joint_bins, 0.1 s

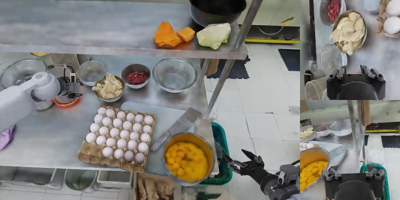R joints -148 40 112 123 79 -32 -30, 353 -428 147, 77 30 -56, 26 -95 -15, 89. L joints 142 33 -109 -94 -9 34 46, 652 262 117, 59 -7 -81, -81 2 -59, 41. Camera 58 -122 882, 58 4 -81, 6 -100 0

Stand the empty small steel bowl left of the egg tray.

125 135 128 126 116 140 114 254 129 137 129 141 128 127 129 115
